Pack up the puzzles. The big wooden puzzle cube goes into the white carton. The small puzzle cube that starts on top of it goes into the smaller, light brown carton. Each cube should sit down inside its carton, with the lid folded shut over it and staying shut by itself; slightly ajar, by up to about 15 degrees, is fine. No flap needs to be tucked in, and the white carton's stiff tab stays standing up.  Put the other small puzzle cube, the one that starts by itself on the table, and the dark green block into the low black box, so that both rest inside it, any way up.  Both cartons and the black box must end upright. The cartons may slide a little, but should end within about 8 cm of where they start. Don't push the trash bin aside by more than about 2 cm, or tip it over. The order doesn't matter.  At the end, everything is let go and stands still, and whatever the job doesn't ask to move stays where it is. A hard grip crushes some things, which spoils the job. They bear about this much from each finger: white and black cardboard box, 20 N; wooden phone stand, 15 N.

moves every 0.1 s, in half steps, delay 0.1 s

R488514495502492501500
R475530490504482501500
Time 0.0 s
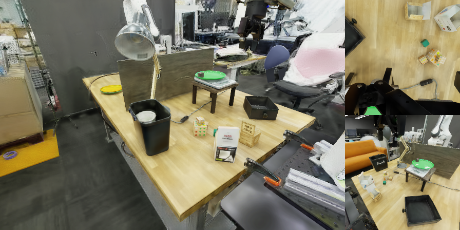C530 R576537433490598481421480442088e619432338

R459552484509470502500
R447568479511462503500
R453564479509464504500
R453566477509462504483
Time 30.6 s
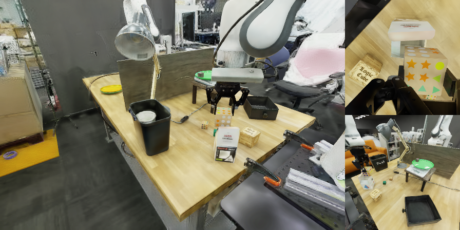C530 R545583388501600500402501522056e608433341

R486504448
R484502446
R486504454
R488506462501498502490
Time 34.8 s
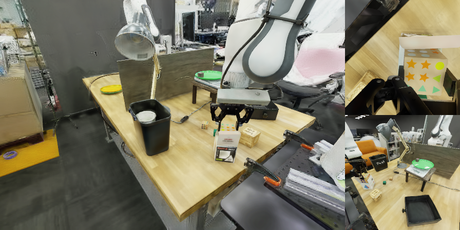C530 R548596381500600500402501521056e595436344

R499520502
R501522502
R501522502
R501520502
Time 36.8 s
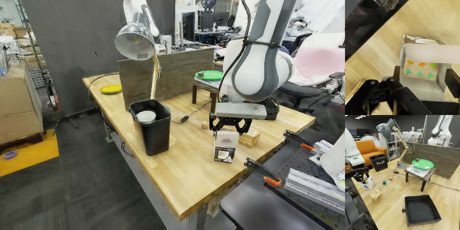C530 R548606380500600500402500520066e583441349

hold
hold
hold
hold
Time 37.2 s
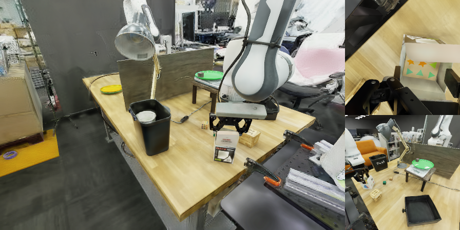C530 R548606380500600500402500520066e583441349

hold
R499500496
R499500496
hold
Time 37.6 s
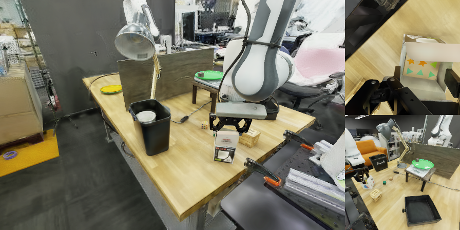C530 R548606380500600500402500520066e583441349

hold
hold
hold
hold
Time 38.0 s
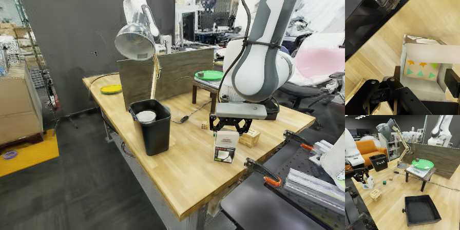C530 R548606380501600500402501520066e583441348

hold
R498480499
R499462498
R496426499501504502460
R493394496501506504460
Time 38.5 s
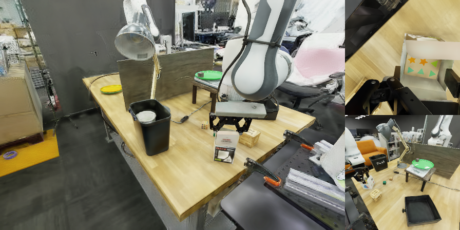C530 R548604381503600500402503520062e587439346

R493376487499510504460
R494370477500512506464
R493394448498510507474
R491422426500506506484
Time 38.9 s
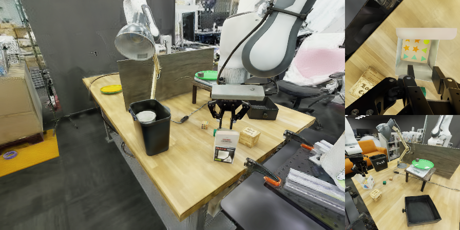C530 R546588381503600500403503525021e602434342

R488456406500504506494
R485478394
R490490412
R489500418
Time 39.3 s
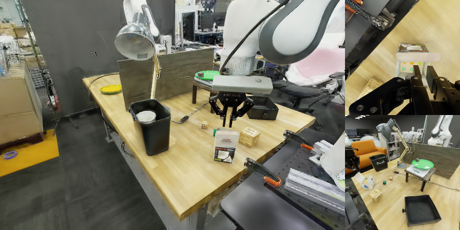C530 R543583368501600500404501527015e613432338

R486504421
R488526437
R492546453
R498560484
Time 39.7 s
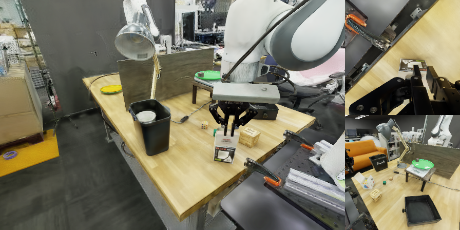C530 R541585359501600500403501526015e610432337

R504570509
R511552541
R515534564
R516516587
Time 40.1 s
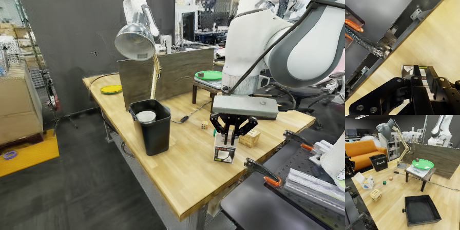C530 R543593361502600500404502528015e602433338

R517506597
R515510591501496504500
R515518581501496504500
R510520555501494504500
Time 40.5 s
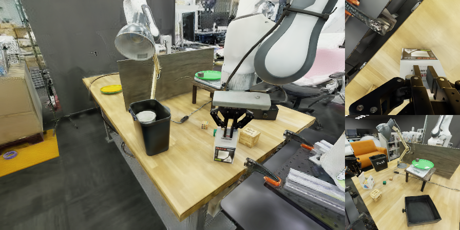C530 R546594374502600499404502529015e599434341

R507530544502494501500
R506534538502494501500
R503534534
R502534531
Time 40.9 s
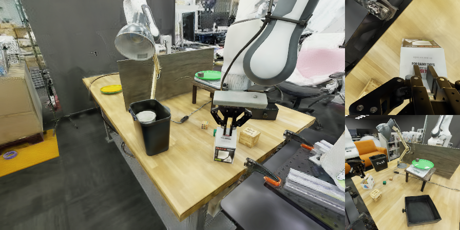C530 R547597378502600499404502528015e594436343

R500534523
R499530519
R498524515
R497522513
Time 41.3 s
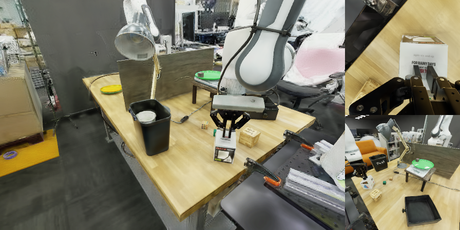C530 R548601380502600499404502528015e589438345

R497522511
R499522511
R499520511
R499514511
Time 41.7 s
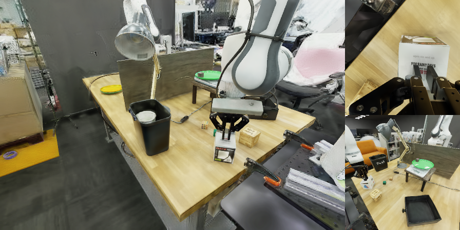C530 R548604380502600499404502528015e586440346

R499508511
R498504509
R498502509
R498502509
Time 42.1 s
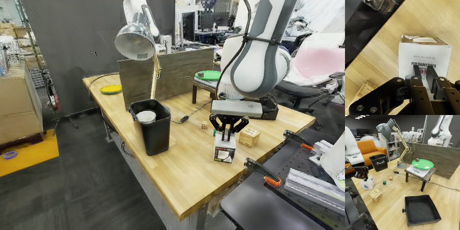C530 R547604381502600499404502528015e584440347

R500502506
R501502504
hold
hold
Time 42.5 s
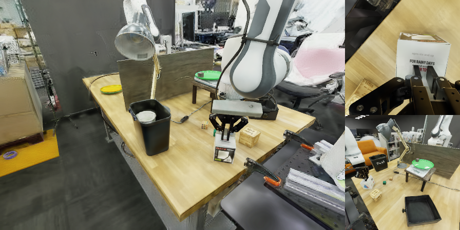C530 R547605382501600500404501526015e584441348

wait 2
R500482494
R499466490
R497440482
R496414470
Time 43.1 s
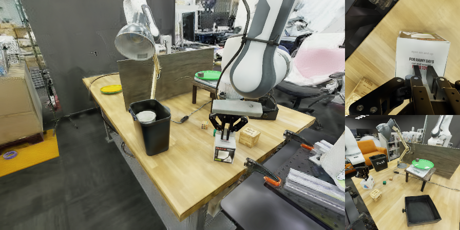C530 R547603383501600501403501525015e587439346

R499406471
R502406477497504503500
R510428508497506503540
R515450535496506501540
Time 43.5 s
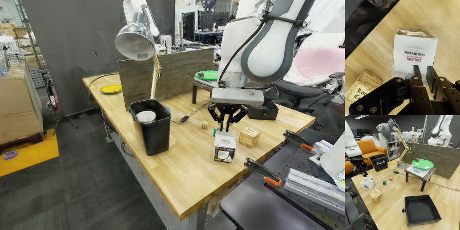C530 R545592382500600501403500524019e597435343

R517484560498504499540
R518510576497502497538
R515526581497500497529
R512546586498500494520
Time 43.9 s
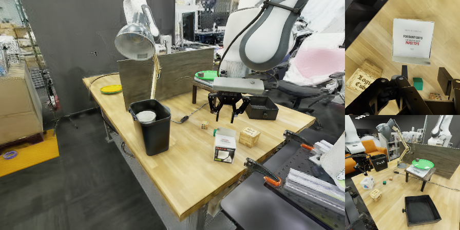C530 R547590391498600500404498527057e599435345

R510558586500498494510
R506568587500498494500
R503578582500498494500
R501578574
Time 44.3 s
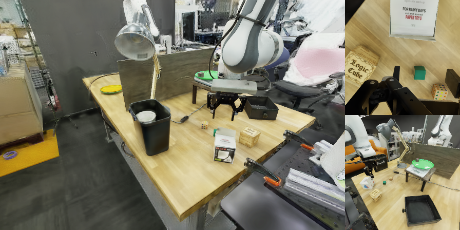C530 R549597403499600500404499527067e589439350

R498574565
R496556547
R493548535
R491540527
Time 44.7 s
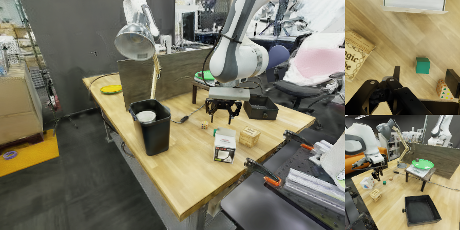C530 R550607410501600500404501527067e580446357

R491534521
R492530518
R494526518
R493518514
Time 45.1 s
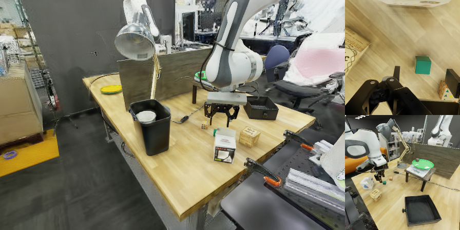C530 R550611412501600500404501526067e576450361

R495516512
R494516510
R494518510
R494516510
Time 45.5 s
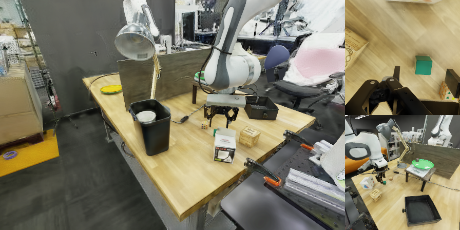C530 R550614413501600500404501526067e575452363

R494512508
R494506508
R493502506
R493500506
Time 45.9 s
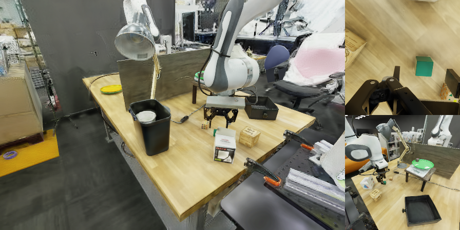C530 R550615413501600500404501526067e574453365

R495500505
R497500503
hold
hold
